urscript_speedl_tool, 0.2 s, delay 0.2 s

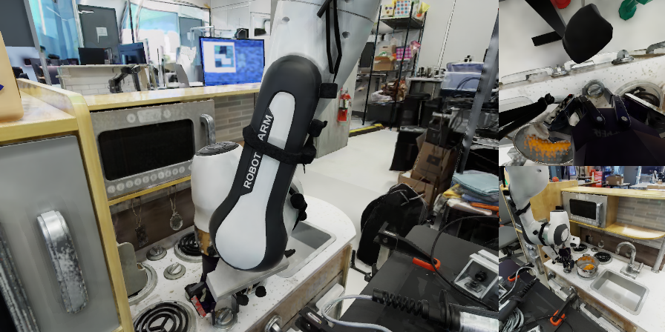R -50 469 417, 0 100 1, -84 0 -54, 50. Camera 489, 0 35 94, 100 0 0

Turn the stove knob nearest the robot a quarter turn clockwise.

speedl(in_tool([0.000, 0.000, 0.000, 0.00, 0.00, 0.00]), a=5)
rq_move(111)
